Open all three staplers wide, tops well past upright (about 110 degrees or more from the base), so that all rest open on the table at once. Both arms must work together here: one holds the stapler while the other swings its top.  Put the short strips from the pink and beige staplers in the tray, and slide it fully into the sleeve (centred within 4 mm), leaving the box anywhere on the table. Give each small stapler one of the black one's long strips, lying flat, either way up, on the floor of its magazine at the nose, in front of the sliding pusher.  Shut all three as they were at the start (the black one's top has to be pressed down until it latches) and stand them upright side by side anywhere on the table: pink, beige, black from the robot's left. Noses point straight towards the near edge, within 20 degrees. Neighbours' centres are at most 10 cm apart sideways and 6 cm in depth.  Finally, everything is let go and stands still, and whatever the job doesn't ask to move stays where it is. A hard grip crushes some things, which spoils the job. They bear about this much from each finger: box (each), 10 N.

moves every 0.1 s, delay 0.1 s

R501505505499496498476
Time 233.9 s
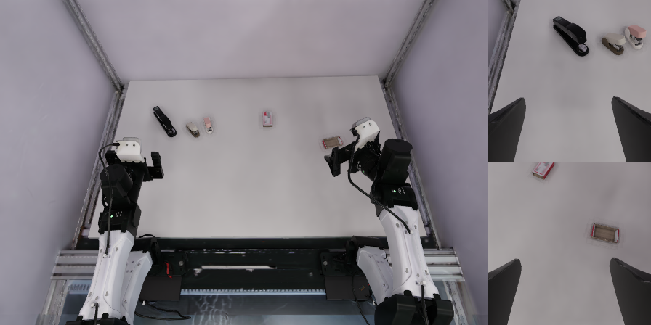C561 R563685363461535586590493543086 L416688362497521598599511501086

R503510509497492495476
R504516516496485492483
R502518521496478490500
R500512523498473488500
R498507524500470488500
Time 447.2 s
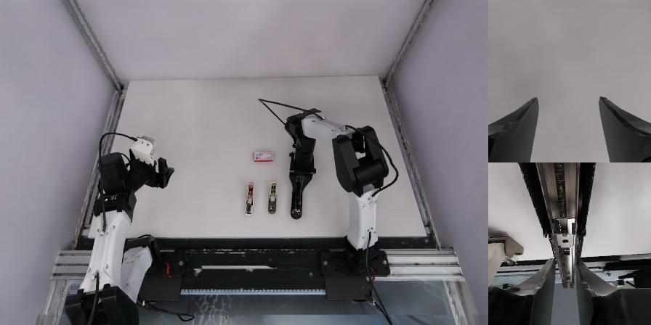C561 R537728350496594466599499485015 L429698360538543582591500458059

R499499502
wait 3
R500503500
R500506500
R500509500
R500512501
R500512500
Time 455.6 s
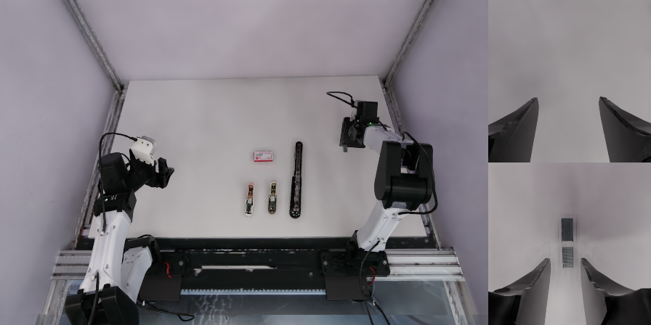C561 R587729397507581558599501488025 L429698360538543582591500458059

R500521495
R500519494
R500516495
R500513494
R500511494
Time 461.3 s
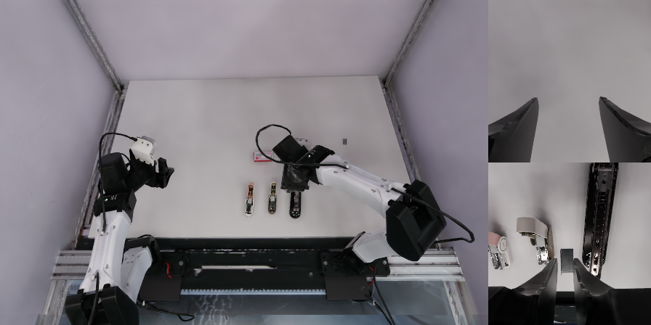C561 R525715343493593535599511490011 L429698360538543582591500458059

R480503481498505500500
R481505484499505500500
R479507482499504500500
R482505485
R489508495500504500500
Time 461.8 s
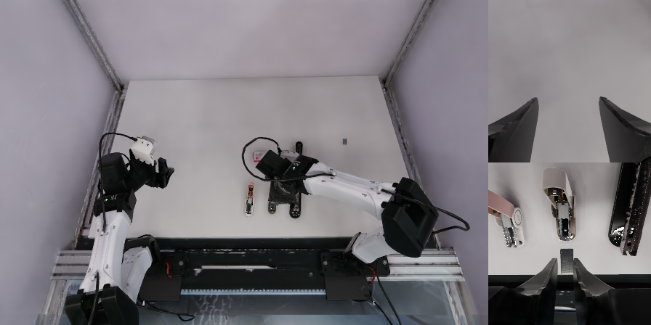C561 R516718335492595531599512489011 L429698360538543582591500458059

R494511502501504500500
R494513504501503500500
R494513504
R497512504
R500512504
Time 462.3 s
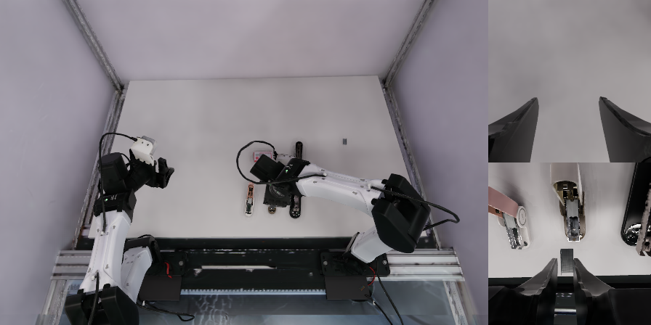C561 R514720335493595531598512486011 L429698360538543582591500458059

R502513504
R504515504
R505516505
R505513503
R505510503
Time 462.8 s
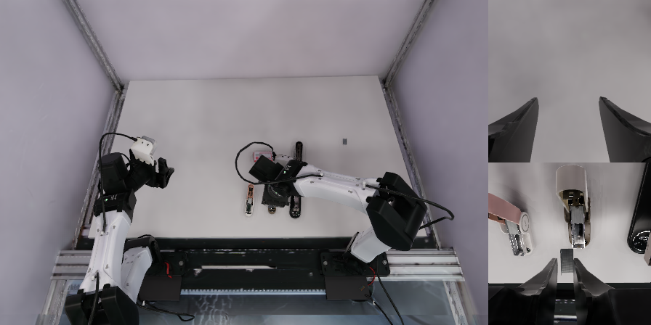C561 R513723336492595531598513485011 L429698360538543582591500458059

R504508501
R505507501
R505507500
R506507500
R505507500
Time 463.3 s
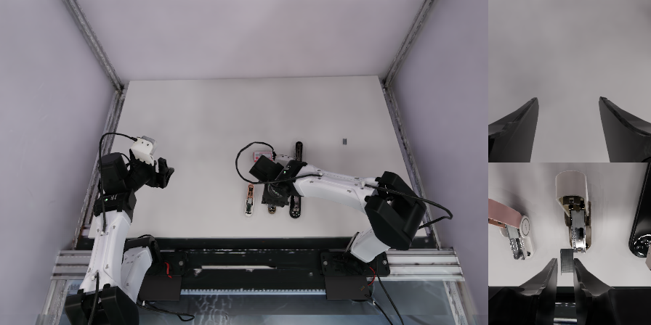C561 R513724337492594532598514485011 L429698360538543582591500458059

R504504501
R502502501
hold
hold
hold
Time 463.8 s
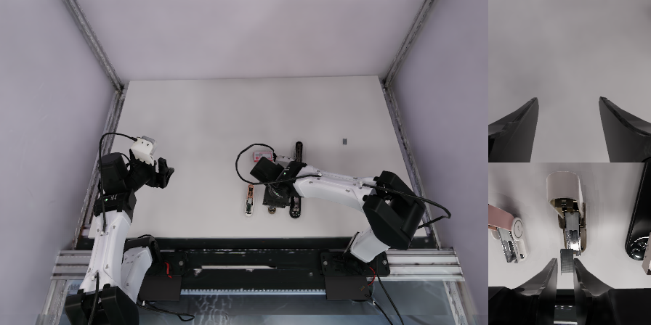C561 R514725337493595531598513486011 L429698360538543582591500458059

hold
hold
hold
R500502501
R499506502501498500500
R499508502501497500500
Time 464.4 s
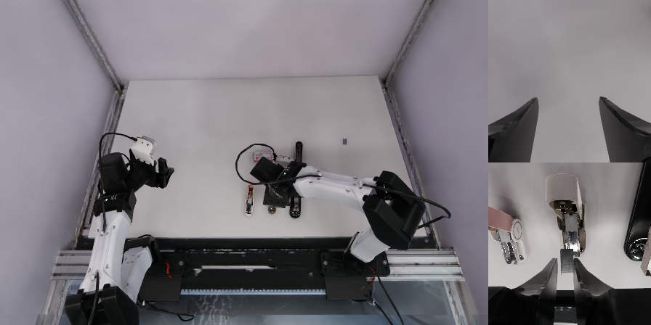C561 R514726337493594532598512486011 L429698360538543582591500458059

R499510503500496500500
R498509503
R498507503
R498505501
R498503500
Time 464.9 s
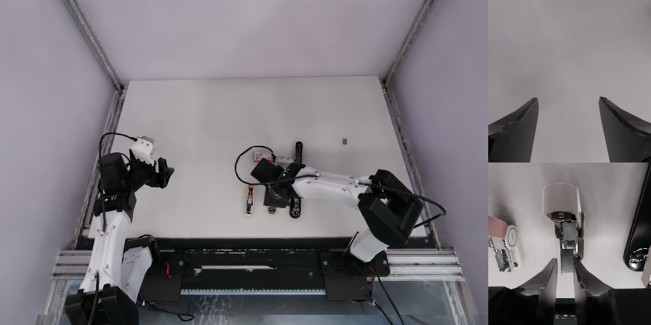C561 R514729338493594533599511489011 L429698360538543582591500458059

R499502499
R500502499
R502502499
R503502499
R503501498
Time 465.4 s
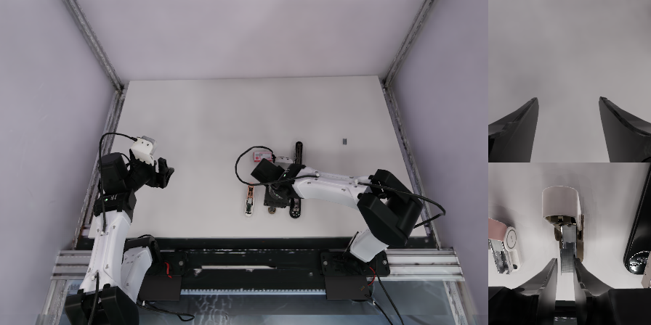C561 R515729338493594533599512489011 L429698360538543582591500458059

R503500498
R503501497
R504502497
R503502497
R503502496
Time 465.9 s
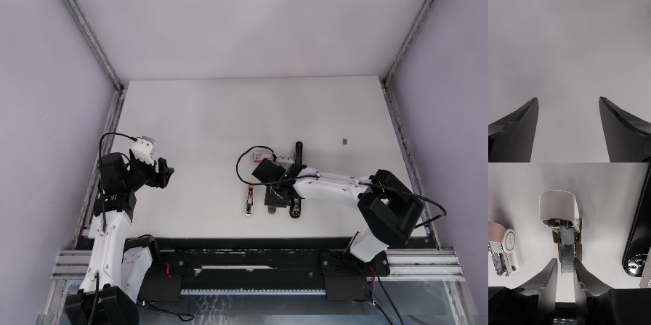C561 R515729338492594533599512489011 L429698360538543582591500458059

R503502496
R503502496
R503502496
R503502496
R503502496
R503501496
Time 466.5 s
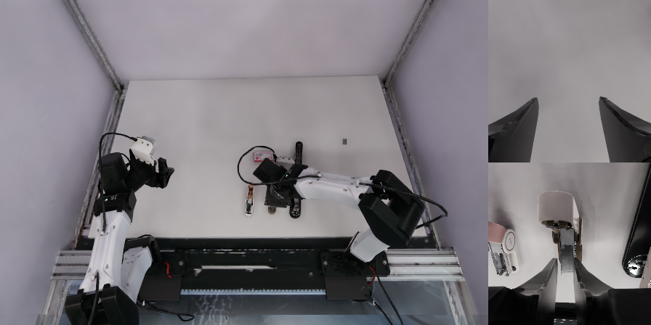C561 R515730339491594533599513489011 L429698360538543582591500458059

R503501496
R502501497
R502501497
R502501497
R502501497
R502501497
R501501498
hold
R496498503
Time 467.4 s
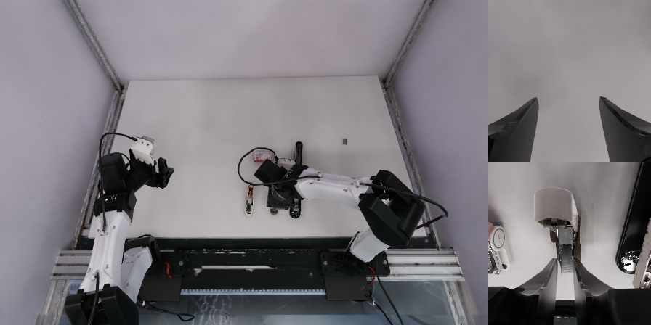C561 R517730337493595531599511489011 L429698360538543582591500458059

R494497505502500502500
R494497505503500502500
R494494505502501502500
R494491505502501502500
R494488504502501502500
R493485503502500502500
R492485500502502502500
R492486498503504502500
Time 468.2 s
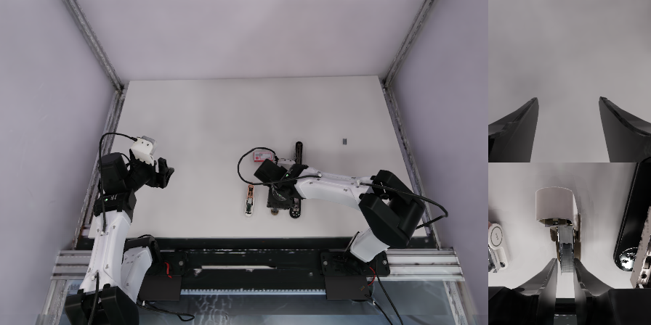C561 R517730336494595530599510489011 L429698360538543582591500458059

R492488498503504503500
R492488500503503503500
R493488504504503503500
R494488505504503503500
R494488505504503503500
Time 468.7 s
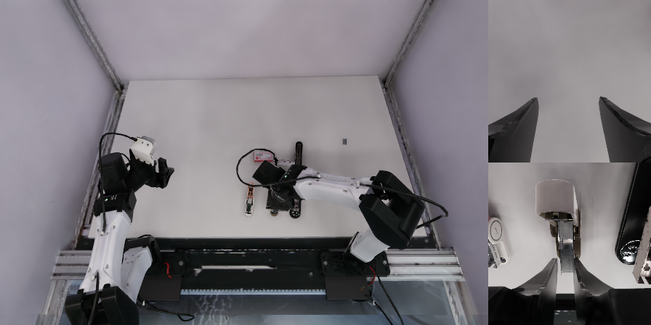C561 R517730335495596529599509488011 L429698360538543582591500458059

R494488505504502503500
R494488505504502503500
R495491505504501502500
R497495503
hold
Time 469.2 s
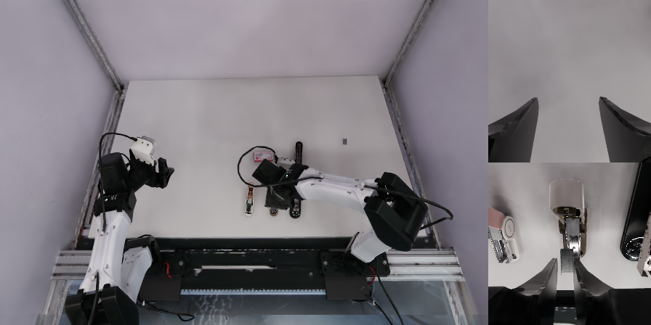C561 R515727336493595532598512487011 L429698360538543582591500458059

hold
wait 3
R500504499
R500507499
R500509499
R500511499
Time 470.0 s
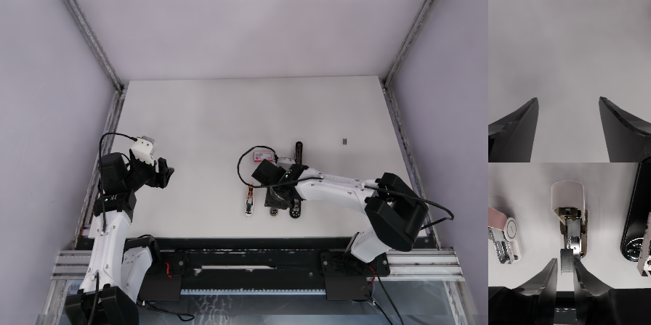C561 R515726336493594533598512486011 L429698360538543582591500458059

R501512499
R503514498
R505514498
R505513498
R506512498
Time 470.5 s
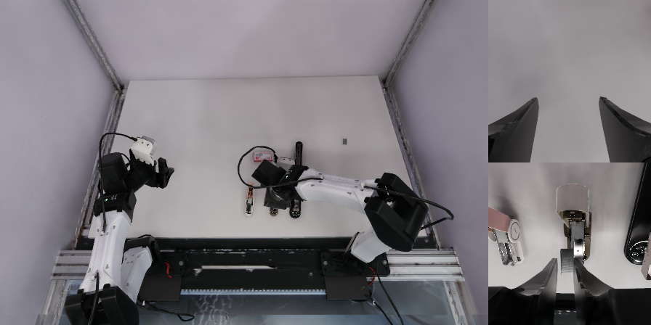C561 R514727337492594534598514486011 L429698360538543582591500458059

R507512498
R508512497
R509512498
R509510498
R509509499
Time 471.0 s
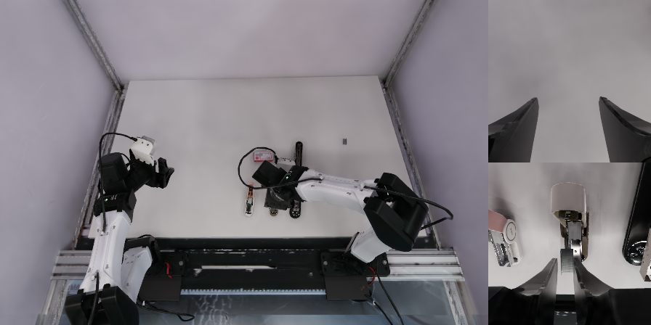C561 R515728336492594534598513486011 L429698360538543582591500458059

R508509498
R507509499
R506509500
R506508500
R505507500
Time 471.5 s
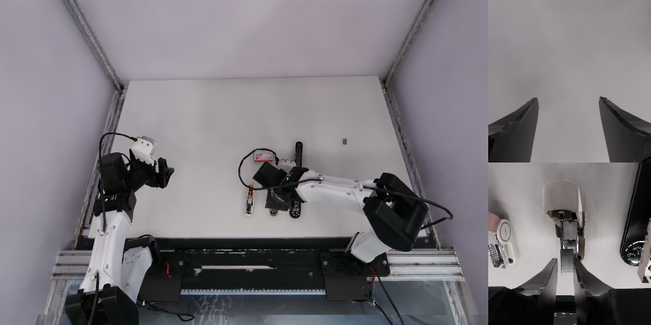C561 R516729336493594533598513486011 L429698360538543582591500458059

R506507500
R506507500
R506507500
R505506499
R504504498
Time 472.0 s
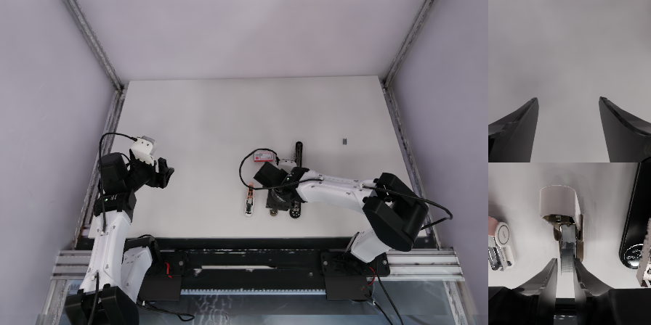C561 R516729336492594534598513486011 L429698360538543582591500458059

R503504498
R503503498
R502503498
R502503497
R502503497
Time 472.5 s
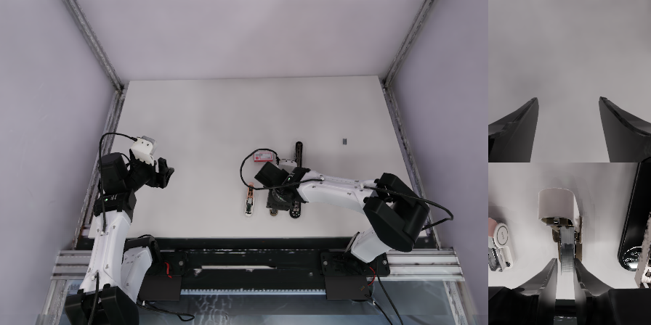C561 R516730336492594534598513487011 L429698360538543582591500458059

R502503497
R502503497
R502503497
R502503497
R502503497
R502502498
R502502498
R502502498
R502502498
R502502498
R502502498
R502502498
R502502498499500499515
R501502498499500499515
R500499500499501500512
R494494504502500503500
R494494504502500503500
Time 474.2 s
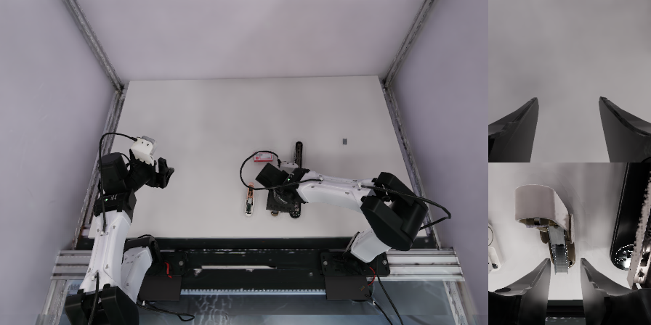C561 R519732335495595531599510486025 L429698360538543582591500458059

R493494504502500503500
R494494504502500503500
R492492500502500500500
R491490496501499497500
R491488493501499494500
R490487492501500492500
R490487493503501494500
R489486497505502497500
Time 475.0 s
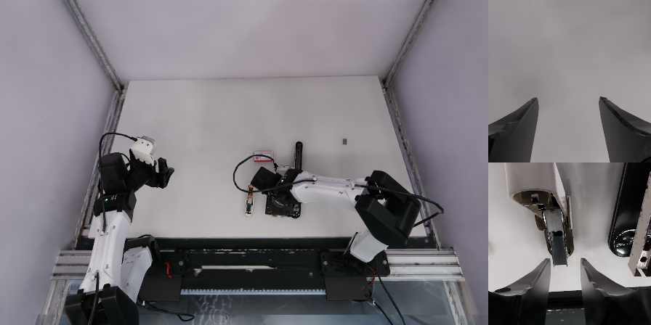C561 R519732330502597526599501489025 L429698360538543582591500458059

R488487499507502500500
R487488500508502502500
R486488505508502503484
R486488508508503504484
R487488511508503504488
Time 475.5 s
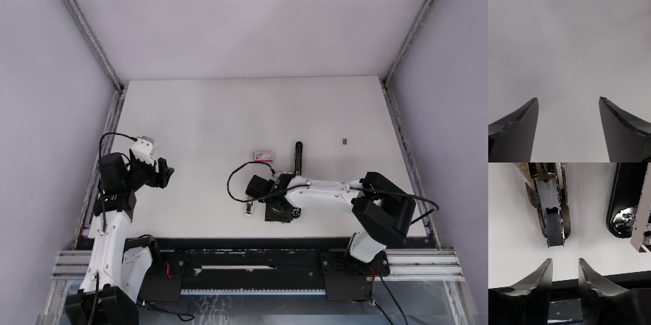C561 R519732325507597525599496489009 L429698360538543582591500458059

R487488512508502504500
R487488512507501505500
R487488511507501505500
R487489510507501505500
R488490512506501505500
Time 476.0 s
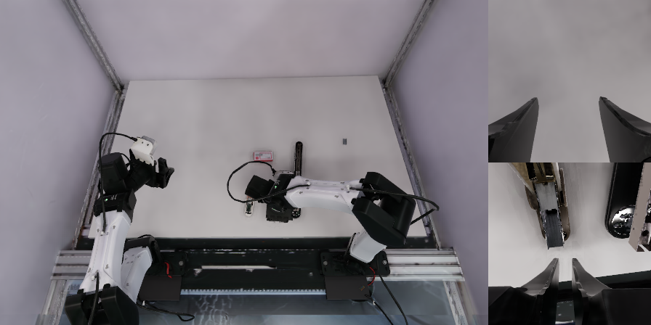C561 R518732326508596527599496487008 L429698360538543582591500458059

R492492513504501504500
R495494514503501503500
R498496513
R500498513
R501499513
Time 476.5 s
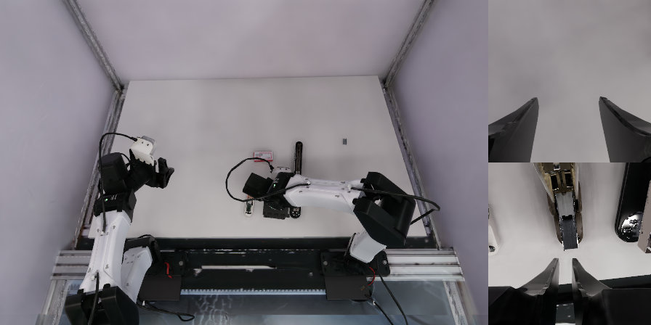C561 R516730329505595531599499486008 L429698360538543582591500458059

R501500513
R500500513
R500501510
R500502507
R500502505
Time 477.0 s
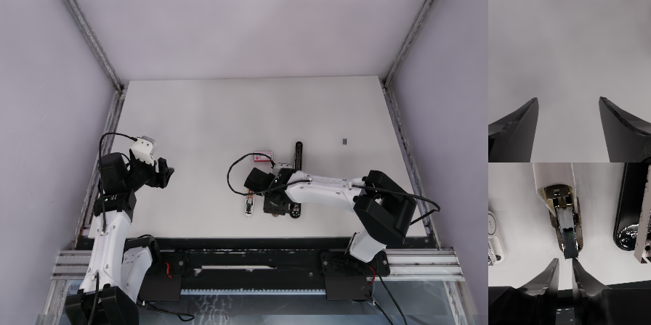C561 R516729332505595532599500485008 L429698360538543582591500458059

R500503504
R500503504
R500502504
R500501502
hold
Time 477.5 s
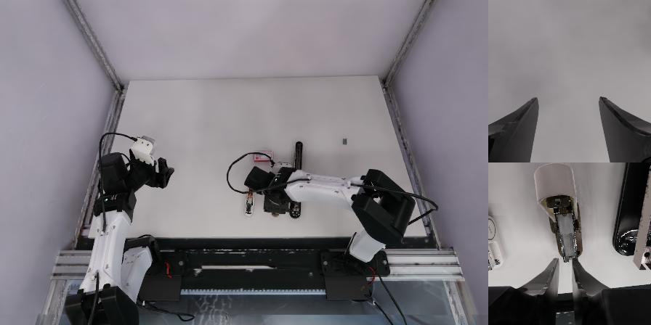C561 R517730333505595532599499486008 L429698360538543582591500458059

hold
hold
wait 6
R501491498499497500500
R502483497499495500500
R507470500500493500500
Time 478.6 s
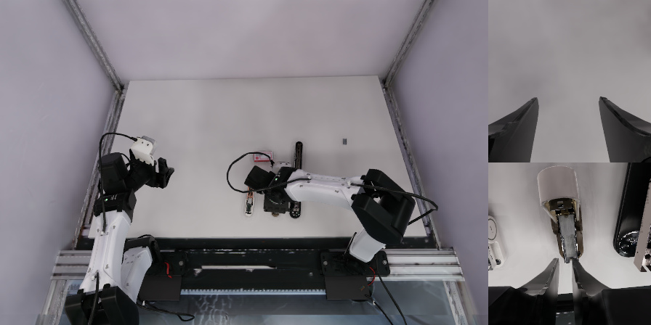C561 R516729333504595531599499488008 L429698360538543582591500458059

R513459504501492500500
R522458513502494500517
R530464520503496499517
R535473523502497497513
R538483524502497496500
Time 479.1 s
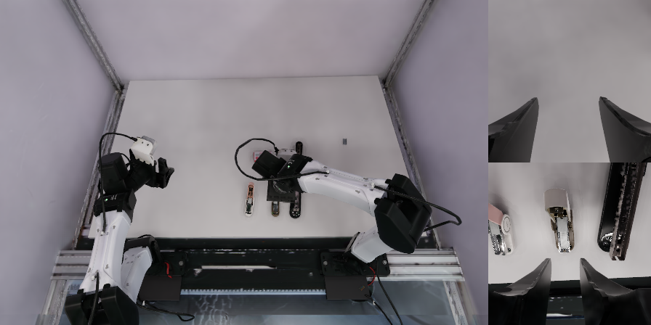C561 R521717339501594534600502491024 L429698360538543582591500458059

R536487526503497497500
R535490528504497498500
R525492521504496499500
R523495523504496499500
R524497525505496500500
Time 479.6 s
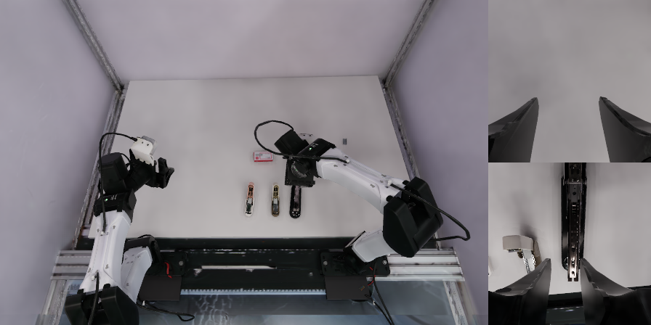C561 R535714350505593536599499489024 L429698360538543582591500458059

R528497530505497500500
R524498525505497500500
R523498524505496500500
R523499526505496500500
R527499531506497500500
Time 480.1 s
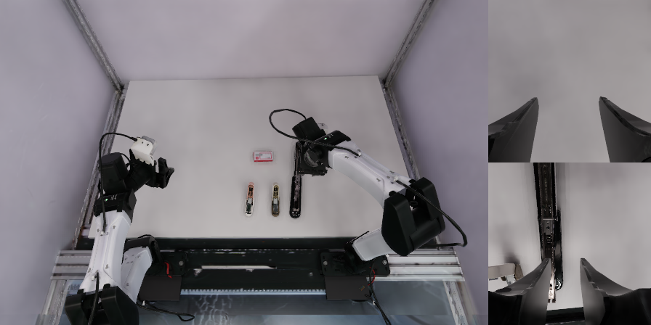C561 R545713359505592540599499489024 L429698360538543582591500458059

R523500526505498500500
R521501528505497500500
R520501530505496500500
R524500536506496500500
R520497532506497500500
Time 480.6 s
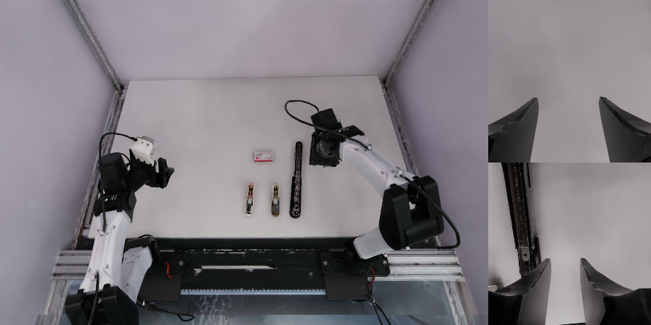C561 R556714368506590543599499488024 L429698360538543582591500458059

R519494535507497501500
R520494536507496501500
R524495540508497501500
R521496533507498500500
R520496533507497500500
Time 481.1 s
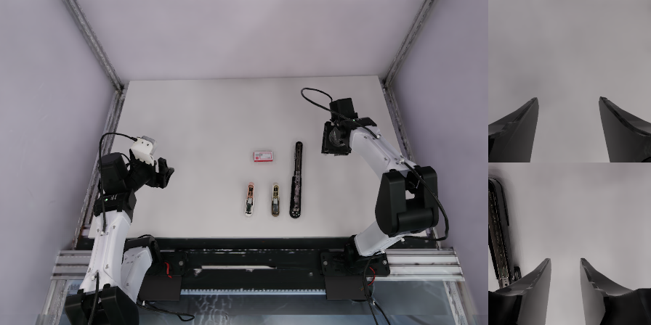C561 R568714380508588546599499486024 L429698360538543582591500458059

R520495536507497500500
R525495542508497500500
R521496534507498500500
R521501533507498500500
R519505533508497500500
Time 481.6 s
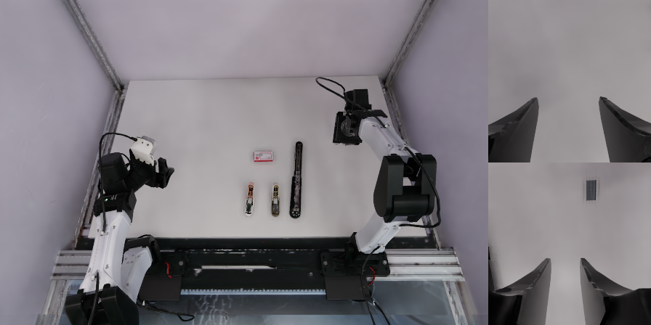C561 R578714389509587549599498485024 L429698360538543582591500458059

R521507537508497501500
R520513534508498500500
R516513530508498500500
R508512525508497500500
R505510522507497500500
